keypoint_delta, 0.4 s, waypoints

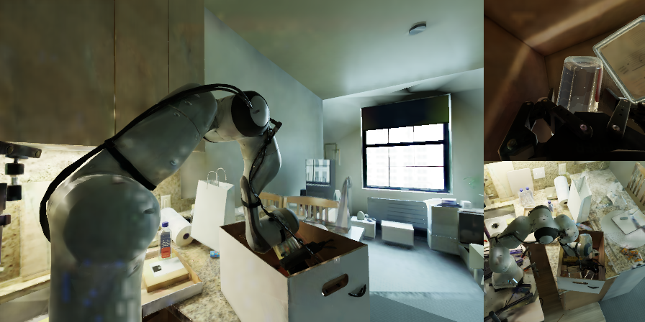R 244 465 627, 44 81 -39, -89 37 -25, 88. Camera 498, 0 -1 100, 100 1 0

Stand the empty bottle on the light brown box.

R498498499500501500500500499
